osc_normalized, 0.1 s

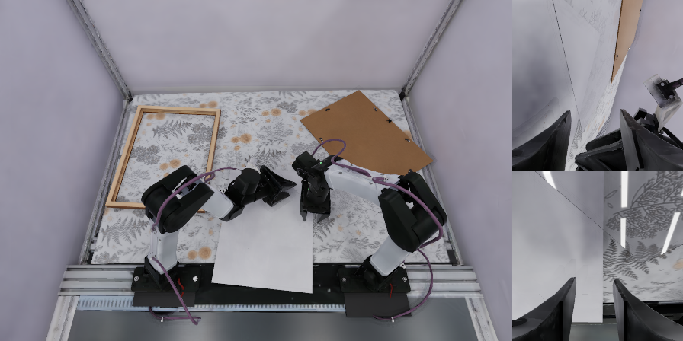R 187 -138 36, -1 1 -100, -12 -99 0, 37. L 284 -65 49, 54 -74 -41, 25 -33 91, 49. Camera -158 19 959, 49 2 -87, 1 -100 -2

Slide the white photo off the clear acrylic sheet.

[-0.014, -0.013, -0.007, -0.006, 0.006, 0.005, 0.16, -0.003, -0.005, -0.003, 0.000, 0.000, 0.000, -0.15]
